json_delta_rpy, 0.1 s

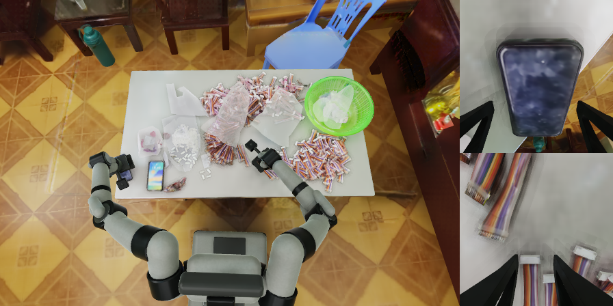R 472 -137 18, 17 16 -97, 72 -70 1, 36. L 423 509 20, 16 9 -98, -44 90 1, 89. Camera 67 -21 1280, 33 2 -94, 3 -100 -1

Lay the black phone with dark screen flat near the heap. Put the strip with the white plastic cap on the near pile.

{"right": {"grip": 0.41}, "left": {"position": {"x": 0.1, "y": -0.9, "z": -1.1}}}
